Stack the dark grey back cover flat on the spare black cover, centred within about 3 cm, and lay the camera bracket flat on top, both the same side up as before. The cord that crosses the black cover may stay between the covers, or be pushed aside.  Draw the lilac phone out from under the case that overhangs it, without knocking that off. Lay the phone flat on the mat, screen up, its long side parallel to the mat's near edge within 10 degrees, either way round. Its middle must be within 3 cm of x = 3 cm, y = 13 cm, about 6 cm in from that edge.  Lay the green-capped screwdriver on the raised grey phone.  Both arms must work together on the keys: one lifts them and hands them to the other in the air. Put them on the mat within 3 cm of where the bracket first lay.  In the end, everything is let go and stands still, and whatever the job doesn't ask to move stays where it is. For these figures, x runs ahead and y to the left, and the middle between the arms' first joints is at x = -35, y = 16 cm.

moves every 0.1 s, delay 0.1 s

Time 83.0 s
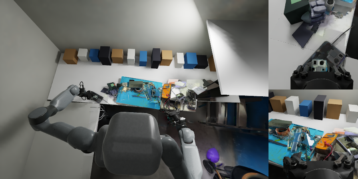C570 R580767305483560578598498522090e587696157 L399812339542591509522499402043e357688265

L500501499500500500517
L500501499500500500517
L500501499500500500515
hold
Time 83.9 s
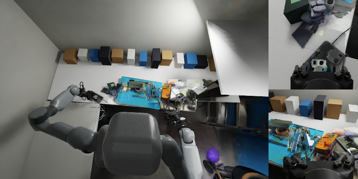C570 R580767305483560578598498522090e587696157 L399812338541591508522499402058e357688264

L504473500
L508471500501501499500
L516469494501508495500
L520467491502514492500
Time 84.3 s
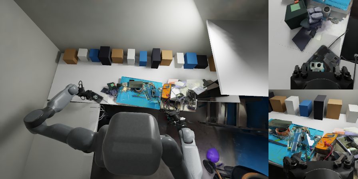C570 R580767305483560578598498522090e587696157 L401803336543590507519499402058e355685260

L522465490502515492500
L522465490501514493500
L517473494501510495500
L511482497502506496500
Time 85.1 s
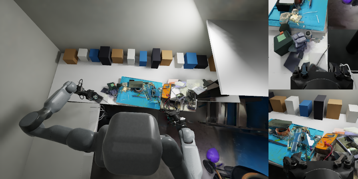C570 R580767305483560578598498522090e587696157 L412788330554584497495499400058e354683256

L501497502
L501498502
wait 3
R502503499e504498502
R509511497498498500500e514492506
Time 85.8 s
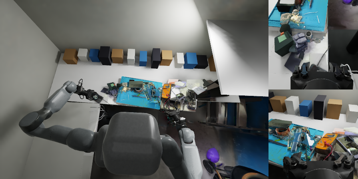C570 R580767305483560578598498522090e588695158 L412787331555584497495500400058e354683256

R520523494495496501500e528484514
R532530494494493500500e541477523
R542534496493492500500e549472533
R549533501493492499500e554470544
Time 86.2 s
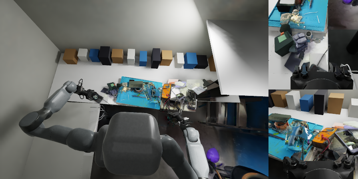C570 R588775304477563574596502528090e598689164 L412787331555584497495500400058e354683256

R554529509495491498500e555469554
R554524518496490498500e553472563
R551519528497490498500e547478570
R543513538499489499500e540484573
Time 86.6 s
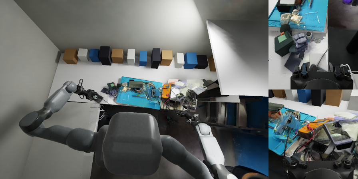C570 R609784308470567568592503538090e618679183 L412787331555584497495500400058e354683256

R533510543501489499500e532491572
R525508545502491499500e523496567
R514506541502492499500e516500557
R507505533502493499500e510502544
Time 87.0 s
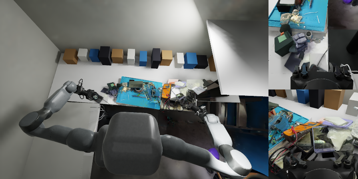C570 R622787324462565565587501550090e630675208 L412787331555584497495500400058e354683256

R502503521502496500500e505503528
R501503509e502501512
R500502502
hold
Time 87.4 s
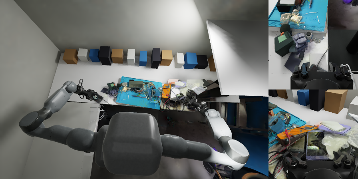C570 R623788331459564565584500554090e632676218 L412787331555584497495500400058e354683256

hold
hold
R498508504499500500491
R497517508499500499491
R496520509499500499493
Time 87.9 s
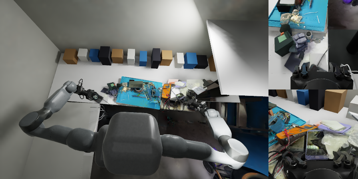C570 R623789333459564565585500553086e632676220 L412787331555584497495500400058e354683256

R495520506
R497512503
R498506500
R500501499500500500460
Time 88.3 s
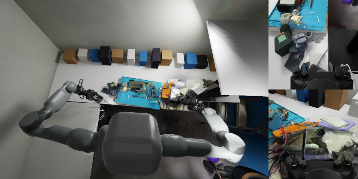C570 R622795335459565564584500554082e633677227 L412787331555584497495500400058e354683256

R501501499500500500460
R501501499500500500460
R501501500500500500460
R501501499500500500460
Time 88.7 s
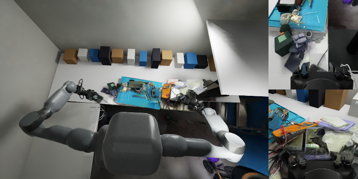C570 R622795335459565564584500554072e633677227 L412787331555584497495500400058e354683256

R500501499500500500460
R500498494
R499495489
R499491483
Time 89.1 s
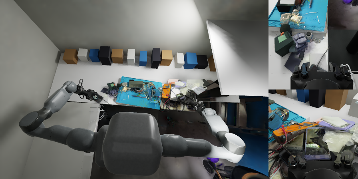C570 R621795334459565564584500554072e633677225 L412787331555584497495500400058e354683256

R499489482
R499477485
R499466487
R488464492503497501490
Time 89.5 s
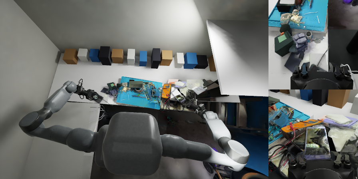C570 R621791325459566563584501554072e631675216 L412787331555584497495500400058e354683256

R476469493503494501490
R454479493503488502490
R440482493504484502490
R432488494503482502490
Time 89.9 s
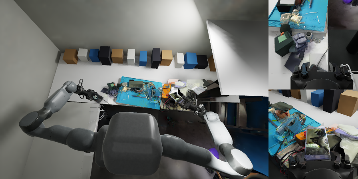C570 R608782321451564559577500564072e630674208 L412787331555584497495500400058e354683256

R430491495503483502490
R429496498502483503490
R427499500502482503490
R427505503501480502490
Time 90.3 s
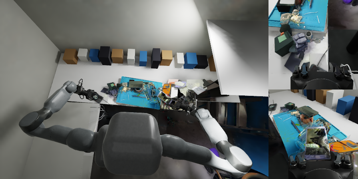C570 R582780319437561548560500580072e631674213 L412787331555584497495500400058e354683256

R427508504501479502490
R427511506501480502490
R427512505501482502490
R428513504501480502490
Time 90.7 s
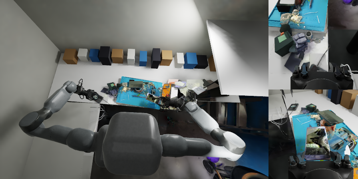C570 R556784321426560530538501592072e632678231 L412787331555584497495500400058e354683256

R430513503501478502490
R435520504500486501490
R439525504500494501490
R455526498
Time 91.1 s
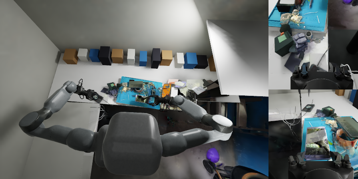C570 R531791324421559515519500598072e630685254 L412787331555584497495500400058e354683256

R468523496
R482520498
R487517499
R493515500
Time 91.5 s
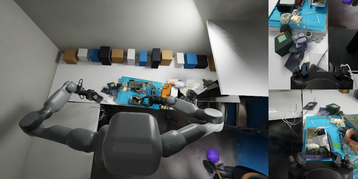C570 R521801323420559514517501598072e625690265 L412787331555584497495500400058e354683256

R495514500
R497508500
R497502500
hold
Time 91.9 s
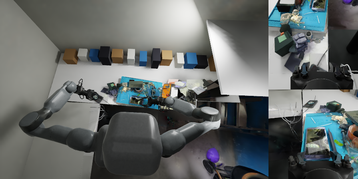C570 R519805323420558514517501599072e624693267 L412787331555584497495500400058e354683256

hold
hold
R500500500500500500514
R500500500500500500511
R500500500500500500509
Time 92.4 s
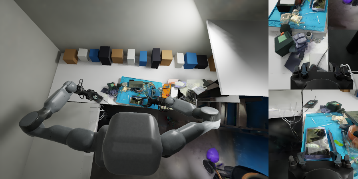C570 R519805323420558513517501599076e624693268 L412787331555584497495500400058e354683256

hold
hold
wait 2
R502489500
R505479500
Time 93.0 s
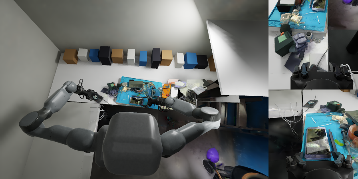C570 R519805323420558513517501599081e624692267 L412787331555584497495500400058e354683256

R510475501500503499460
R515478502500506499460
R517482501498514497460
R520486501497521494475
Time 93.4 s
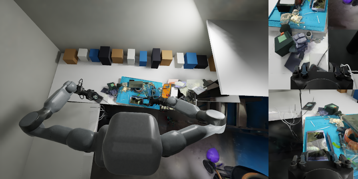C570 R523798323422560518523501597047e627688260 L412787331555584497495500400058e354683256

R522482497497524494487
R526480496496525494495
R526482496496525494500
R523484498496525494500
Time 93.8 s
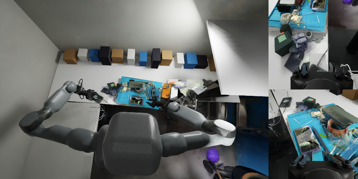C570 R533793323439569538555502584029e632682245 L412787331555584497495500400058e354683256

R521488498496524494500
R521490498496524494500
R521494498495524496500
R520497498493524498500
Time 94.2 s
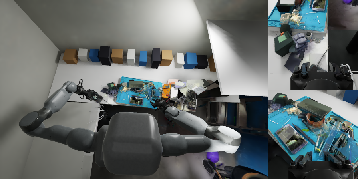C570 R544789323463577552581500558029e633680237 L412787331555584497495500400058e354683256

R521501499492524498500
R520501501492524499500
R519503503493523499500
R521504504493523499500
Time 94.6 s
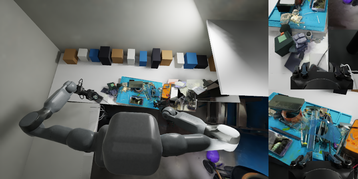C570 R555790322484584552597503525029e632681240 L412787331555584497495500400058e354683256

R521508504493523499500
R523509506493524498500
R518509505494520498500
R512507506495516499500
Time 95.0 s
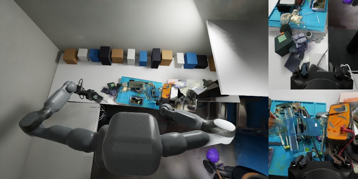C570 R565794323503590544600501491029e631683248 L412787331555584497495500400058e354683256

R507504504497510500500
R504501504499505500500
R502500502
hold
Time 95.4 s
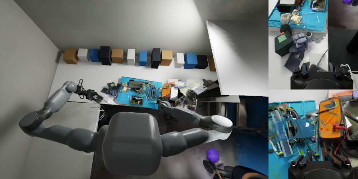C570 R568796324509592539598500478029e630684253 L412787331555584497495500400058e354683256

hold
hold
hold
R501506504500500500486
R501513507500500500486
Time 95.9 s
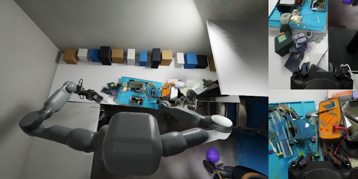C570 R568796324509591539597500478027e630685254 L412787331555584497495500400058e354683256

R502518508500500500490
R501519506
R501517504
R501515503
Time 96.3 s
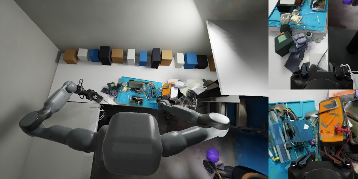C570 R569802328509591540597500477015e628686257 L412787331555584497495500400058e354683256

R500510501
R500505499
R498504498500500500494
R499505499500500500494
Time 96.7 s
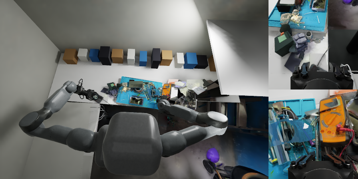C570 R569805329510591540597500477015e628687259 L412787331555584497495500400058e354683256

R499505498
R499504499
R499503498
R499502498
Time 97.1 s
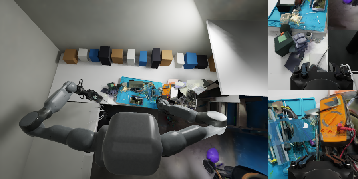C570 R569806329510591540597500477010e627688260 L412787331555584497495500400058e354683256

R499501498500500501490
R499501498500500501490
R501501498499500500494
R500501498499500500494
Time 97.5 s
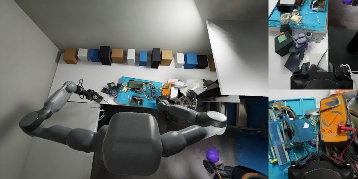C570 R569806329509591540597500477006e627688260 L412787331555584497495500400058e354683256

R500501498500500500494
hold
hold
hold
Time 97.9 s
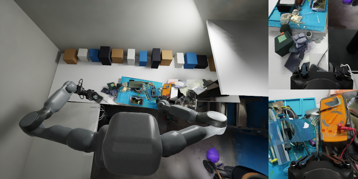C570 R569806329509591540597500477006e627688260 L412787331555584497495500400058e354683256

hold
R502496498496498501494
R504492498493496501494
R505485502489498502494
R504479506486500503494
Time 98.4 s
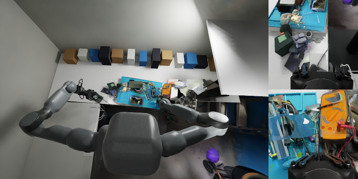C570 R569805326506595531598500481006e628686259 L412787331555584497495500400058e354683256

R500474502486501503494
R496474494486501503494
R493474492492498502494
R493474497499496501494
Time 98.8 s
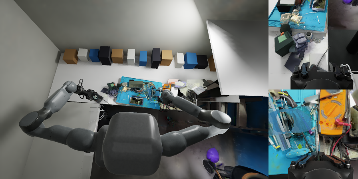C570 R568798321502600509598500481006e628683260 L412787331555584497495500400058e354683256

R488470505510492499494
R486467515519489498494
R481473518516484500494
R481481519511480501494
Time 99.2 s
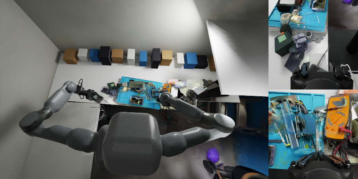C570 R563787323501597523600500494006e630681255 L412787331555584497495500400058e354683256

R483487523508477502494
R483489522506476502494
R484490526505477501494
R481490529505477501494e495484518
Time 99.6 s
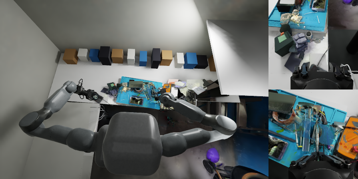C570 R556783330489595530596502528006e630679254 L412787331555584497495500400058e354683256

R478491530505476502494e491471528
R480491530506475500494
R480491532506475500494
R477494529505475501494e485479532
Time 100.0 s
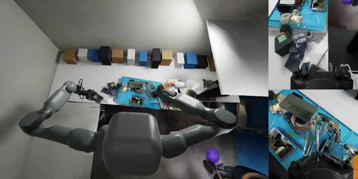C570 R546781339476593529580503559006e627672263 L412787331555584497495500400058e354683256

R471498534504475500494
R466500538502475498494
R458504541502474498494e452475565
R455508540502474498494e443477565
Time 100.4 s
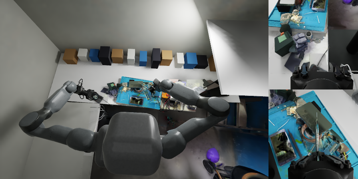C570 R534781351465591521555502584006e617665279 L412787331555584497495500400058e354683256

R460510536501475497494
R461508534501477498494
R473507522501483498494
R484505513501489499494
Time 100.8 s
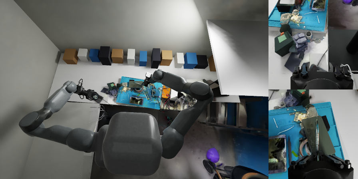C570 R519785363461592509526501597006e599661299 L412787331555584497495500400058e354683256

R490507509501494500494
R491511509e485505511
R492514505e487506509
R495514504
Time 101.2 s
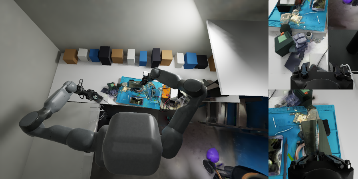C570 R515789366461592507518501598006e592663304 L412787331555584497495500400058e354683256

R498508502
R498502502
R498499502
R498499502
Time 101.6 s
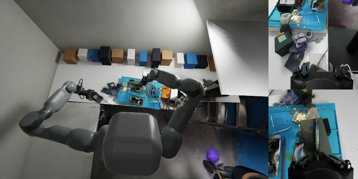C570 R515792367461592507518500598006e590664306 L412787331555584497495500400058e354683256

R498499502
R499499502
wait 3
R499500501500500500519
R499500501500500500519
R499499500500500500516
R500499500500500500506
